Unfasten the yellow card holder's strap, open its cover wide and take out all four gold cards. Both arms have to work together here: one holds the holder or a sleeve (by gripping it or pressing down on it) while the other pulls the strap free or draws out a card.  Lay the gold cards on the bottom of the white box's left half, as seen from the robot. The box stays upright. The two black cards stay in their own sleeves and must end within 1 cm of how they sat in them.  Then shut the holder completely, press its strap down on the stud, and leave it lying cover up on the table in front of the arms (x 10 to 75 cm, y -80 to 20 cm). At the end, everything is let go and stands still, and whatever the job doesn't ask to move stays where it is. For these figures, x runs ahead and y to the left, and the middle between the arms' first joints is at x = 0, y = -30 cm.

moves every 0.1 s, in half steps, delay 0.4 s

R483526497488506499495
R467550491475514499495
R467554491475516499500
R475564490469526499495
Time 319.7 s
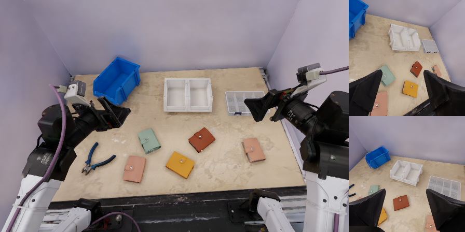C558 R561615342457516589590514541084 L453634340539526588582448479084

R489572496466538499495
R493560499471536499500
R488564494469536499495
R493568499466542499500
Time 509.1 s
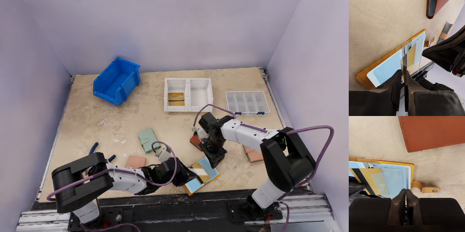C558 R539711319488599489582516554000 L519710309562565544554424537003

R498510501 L509476505505500491497
R498510501 L512476506505500491497
R498510501 L513476505505500491497
R498510501 L514478507505500491497
R498510501 L514478507505500491497
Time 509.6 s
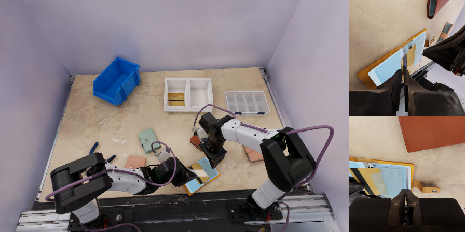C558 R539711319488599489582516554000 L519710309562565544554424537003

R498510501 L512480506503500492497
R498510501 L512482506503500492497
R498510501 L512484506503500492497
R498510501 L509488505502500495497
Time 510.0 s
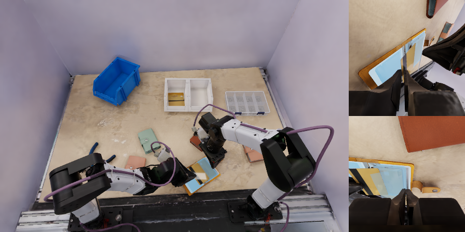C558 R539711319488599489582516554000 L519710309562565544554424537003

R498510501 L506492504
R498510501 L503498501
R498510501
R498510501
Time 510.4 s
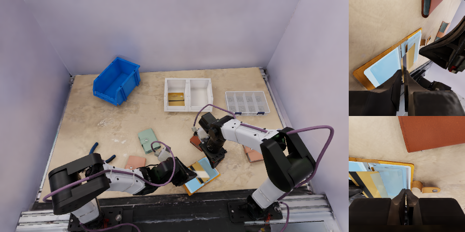C558 R539711319488599489582516554000 L520708309564563545552422536003

R498510501
R498510501
R498510501
R498510501
R498510501
R498510501
R498510501 L490490494
R498510501 L477482484
R498510501 L459468480498496501497
R498510501 L441468473495496504498
R498510501 L416458487491486513500
R498510501 L397450503484478521500
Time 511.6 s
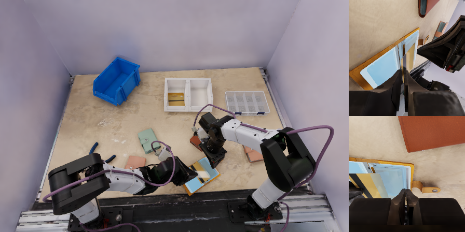C558 R539711319488599489582516554000 L520707310565561545550421535003

R498510501 L380450527480468527500
R498510501 L373454550475460532499
R498510501 L391480563477460531499
R498510501 L406510563475462532499
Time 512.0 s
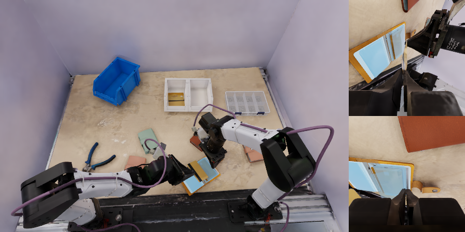C558 R539711319488599489582516554000 L515694307567557547546418534001

R498510501 L418530561476466529500
R498510501 L439536540480474523500
R498510501 L451528550484474517500
R498510501 L457524558486474513500
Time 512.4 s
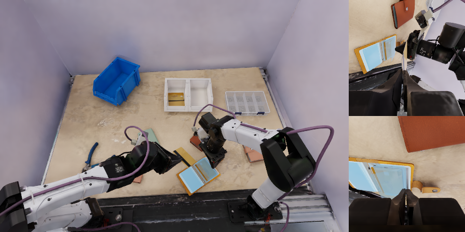C558 R539711319488599489582516554000 L502678317557561555542421544001

R498510501 L457516581487468511500
R498510501 L464514564489474510500
R498510501 L473514564489476510500
R498510501 L477516568491476509500
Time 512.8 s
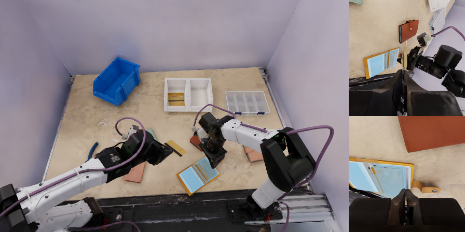C558 R539711319488599489582516554000 L494678325546568558541426554001

R498510501 L475516587491470509500
R498510501 L475522568491474509500
R498510501 L482522569490476507500
R498510501 L490522571492476506500
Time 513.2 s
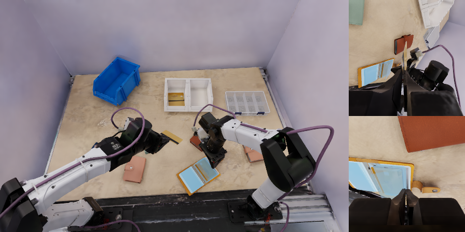C558 R539711319488599489582516554000 L491675336539569561536428559001

R498510501 L494522589492474506500
R498510501 L490526571492476506500
R498510501 L492526571492476506500
R498510501 L495524573494476505500
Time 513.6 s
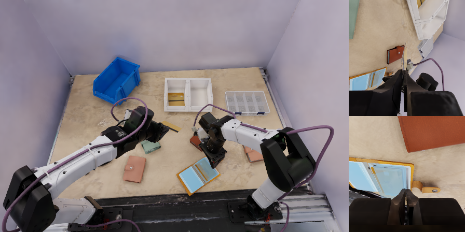C558 R539711319488599489582516554000 L491674347532570564530429563001

R498510501 L500522589495474507500
R498510501 L493530570495478507500
R498510501 L491536569493476508500
R498510501 L490536571490476507500
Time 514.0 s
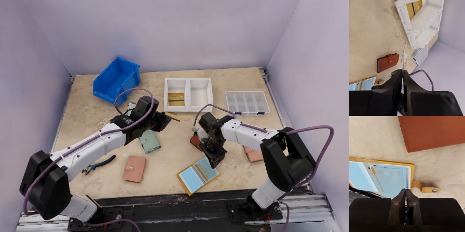C558 R539711319488599489582516554000 L492674358527570566525429566001

R498510501 L497530590492472506500
R498510501 L490534571492476506500
R498510501 L486548564486474509500
R498510501 L487556566485474510500
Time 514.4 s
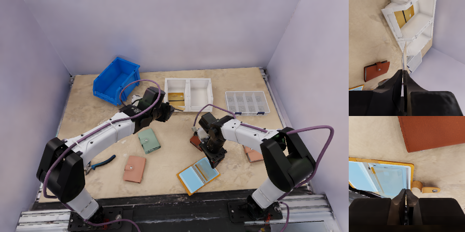C558 R539711319488599489582516554000 L495673369522570568520428567001

R498510501 L491554579484472508500
R498510501 L485560562485474510500
R498510501 L479566548481476511500
R498510501 L478562537481476511500
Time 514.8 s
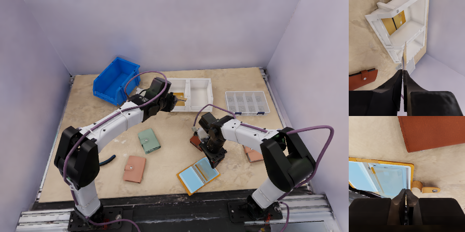C558 R539711319488599489582516554000 L498673381517570570514428568001

R498510501 L481556538483478510500
R498510501 L478558533483480510500
R498510501 L472562525483480510500
R498510501 L471560518483482510500
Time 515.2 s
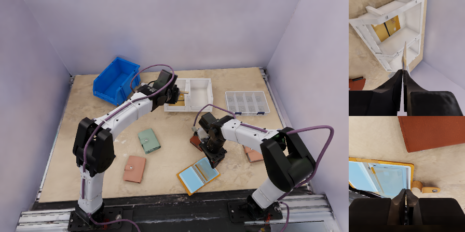C558 R539711319488599489582516554000 L501676392512571569508430571001

R498510501 L472556516485484510500
R498510501 L474554515485486511500
R498510501 L474554515487486511500
R498510501 L475556517487486511500
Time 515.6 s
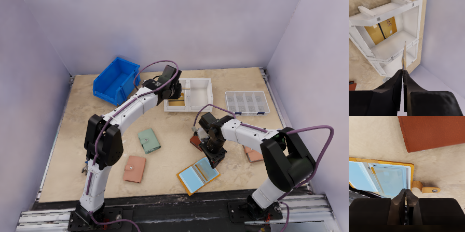C558 R539711319488599489582516554000 L503677398508573568504432573001

R498510501 L472554511487486511500
R498510501 L472552507487488511500
R498510501 L470548501487488511500
R498510501 L471546499489490510500
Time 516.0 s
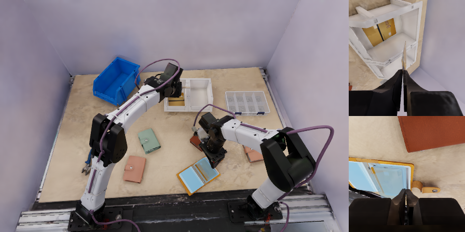C558 R539711319488599489582516554000 L503678400506574567502433574001

R498510501 L471544500489490510500
R498510501 L472546502489490510500
R498510501 L474544501491492509500
R498510501 L482534500493494508500
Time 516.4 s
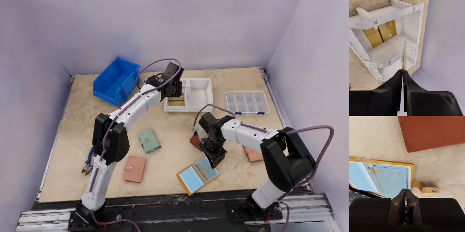C558 R539711319488599489582516554000 L503679401505575566501434575001

R498510501 L492514497
R498510501 L498502496
R498510501 L503498496
R498510501 L505498497
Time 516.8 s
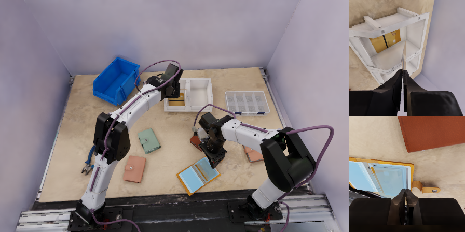C558 R539711319488599489582516554000 L500684402501578563500437578001

R498510501 L506498499
R498510501 L506498499
R498510501 L506498499
R498510501 L504498500
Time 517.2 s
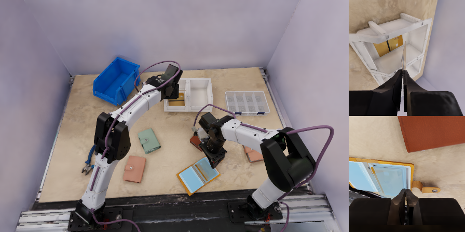C558 R539711319488599489582516554000 L499685402498578562500438578001

R498510501 L504498500
R498510501
R498510501
R498510501
R498510501 L497522504495502498500
R498510501 L495546504488504499500
R498510501 L496568506481506498500
R498510501 L495576504477508498500
R498510501 L492560502479508499500
R498510501 L494548496486508498500
R498510501 L497534493492508497500
R498510501 L501528493495506498500
R498510501 L499532494495506498500
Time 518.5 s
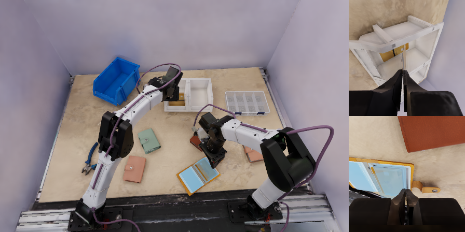C558 R539711319488599489582516554000 L499694403499582557501443582001

R498510501 L498526496
R498510501 L499530498
R498510501 L498528496
R498510501 L496528497
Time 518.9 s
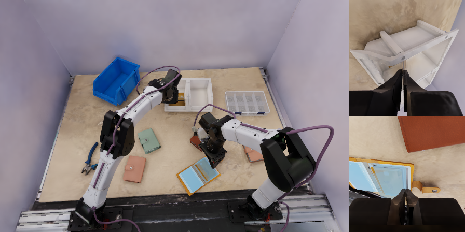C558 R539711319488599489582516554000 L498699403499584554502446584000

R498510501 L496530497
R498510501 L495530498496504500514
R498510501 L496522500497504499512
R498510501 L496518500497504499510
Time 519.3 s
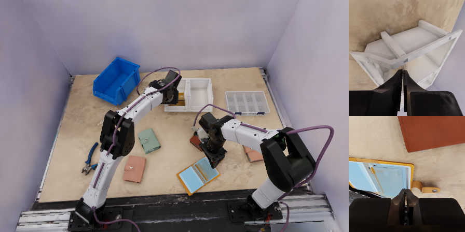C558 R539711319488599489582516554000 L499700403500584554501446584000

R498510501 L496516500
R498510501 L495518498
R498510501 L495518498496504500500
R498510501 L494518496
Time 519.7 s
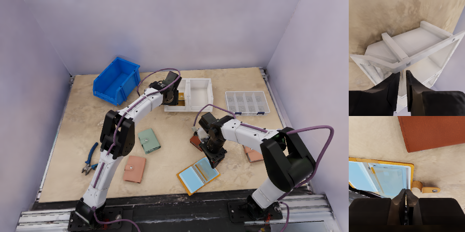C558 R539711319488599489582516554000 L499702403500584554501446584012

R498510501 L496516495
R498510501 L500508496
R498510501
R498510501 L504496500
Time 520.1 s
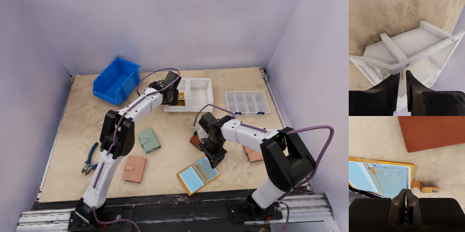C558 R539711319488599489582516554000 L498703403501584554502446584012

R498510501 L503496501
R498510501 L503496501
R498510501 L503496501
R498510501 L503496501
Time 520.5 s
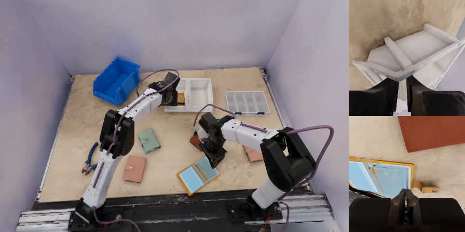C558 R539711319488599489582516554000 L498705403501585552503448585012

R498510501 L503496501
R498510501 L503496501
R498510501 L503496501
R498510501 L503496501
R498510501 L502478499
R498510501 L502462495
R498510501 L500418496512496501500
R498510501 L498380492521494501500
R498510501 L496364460529502500500
R498510501 L503340428534512497500
R498510501 L507360435531512496500
R498510501 L513376445532516493500
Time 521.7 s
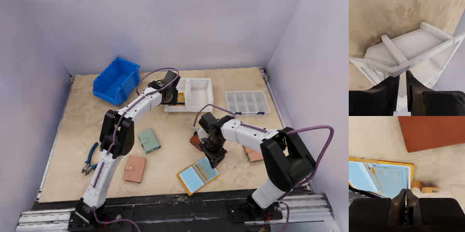C558 R539711319488599489582516554000 L498702403501585553503447585012

R498510501 L513416447528518493500
R498510501 L500460420517522499500
R498510501 L502462439514518498500
R498510501 L512448441517522494500
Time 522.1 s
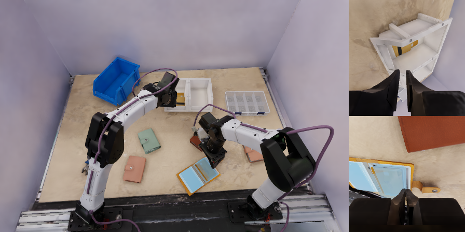C558 R539711319488599489582516554000 L498688393503580560507440580012

R498510501 L515444438518524491500
R498510501 L510458413514528491500
R498510501 L509460431512524492500
R498510501 L512458432512524492500
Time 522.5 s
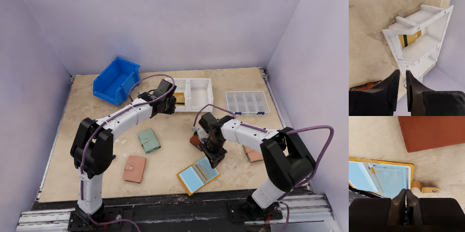C558 R539711319488599489582516554000 L497687383507578562514438577012

R498510501 L513464430514526491500
R498510501 L508476410510528493500
R498510501 L510474429508524494500
R498510501 L515470433511524490500
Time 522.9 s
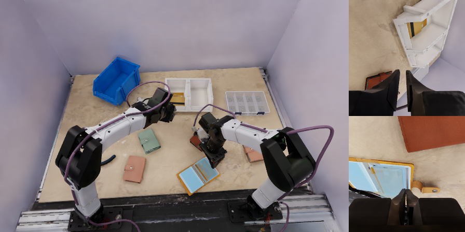C558 R539711319488599489582516554000 L496686372515577563521436574012

R498510501 L517474430513526489500
R498510501 L515490406509530491500
R498510501 L516482428509526491500
R498510501 L526480434511526490500
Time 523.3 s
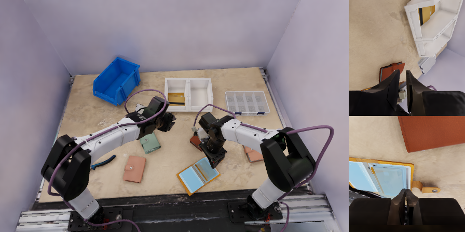C558 R539711319488599489582516554000 L496686361522576561528435570012

R498510501 L531488434513526489500
R498510501 L533502416513530489500
R498510501 L527496432511524490500
R498510501 L531492441512524488500
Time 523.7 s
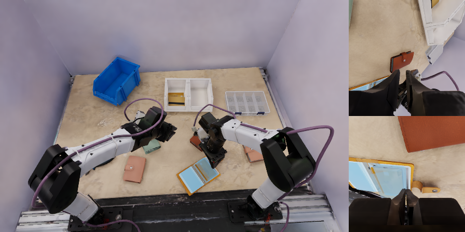C558 R539711319488599489582516554000 L497687350530575559535434566012

R498510501 L539490443515526484500
R498510501 L544502426515530484500
R498510501 L535498439512524488500
R498510501 L539492442513524485500
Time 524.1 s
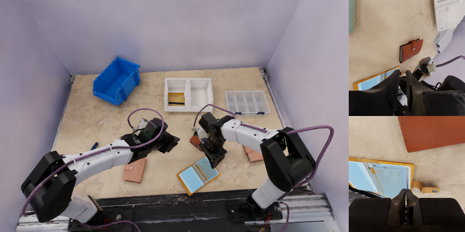C558 R539711319488599489582516554000 L501691339538574556542433561012

R498510501 L542488444515524484500
R498510501 L547500427515530484500
R498510501 L537496442511524486500
R498510501 L539502448511522486500
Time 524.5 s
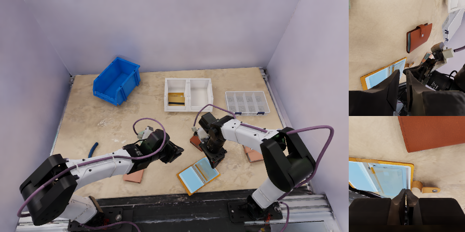C558 R539711319488599489582516554000 L505695329546572552547430554012

R498510501 L544508452513520485500
R498510501 L548524442511522486500
R498510501 L538526449509518491500
R498510501 L534524473507510492500
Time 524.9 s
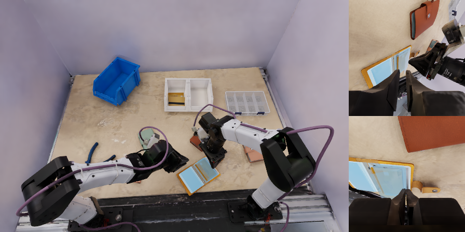C558 R539711319488599489582516554000 L510698320554568549551427546012

R498510501 L532516493506504490500
R498510501 L533518500506502490500
R498510501 L530518499505502493500
R498510501 L529506500506500490500
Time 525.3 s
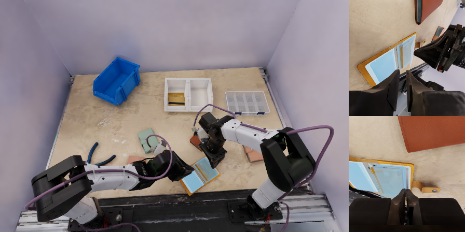C558 R539711319488599489582516554000 L516703312561566544553425539012

R498510501 L528496502508500489500
R498510501 L526492503506498490500
R498510501 L520486506506498490500
R498510501 L519492507505498493500
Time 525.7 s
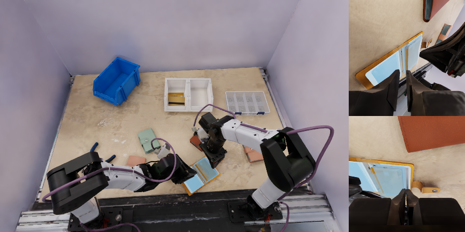C558 R539711319488599489582516554000 L519709311562566543554425538012

R498510501 L517496507504498494500
R498510501 L520500508504498494500
R498510501 L515500508
R498510501 L511498504
